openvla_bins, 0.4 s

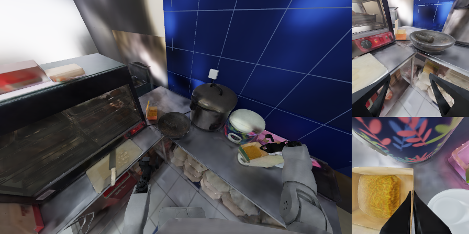R 721 263 828, -25 32 91, 96 -6 28, 3. L -192 317 761, 0 -46 89, 100 -1 0, 89. Base. Camera 892, 0 -69 -72

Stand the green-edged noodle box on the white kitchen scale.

125 140 140 128 126 130 69 128 128 128 128 128 128 253 128 128 128
